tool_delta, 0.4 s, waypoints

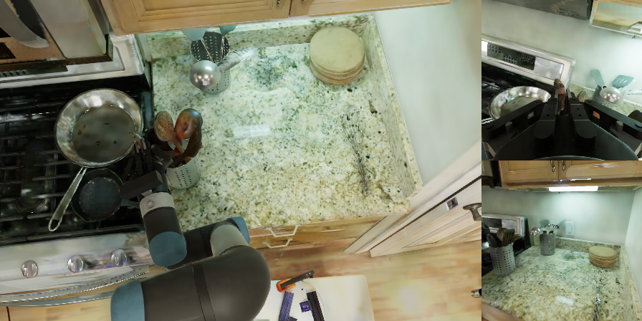R -244 954 427, -32 16 94, 91 -24 35, 10. Camera 1227, 0 93 38, 100 0 0

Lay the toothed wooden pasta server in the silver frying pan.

R653490495500501500490
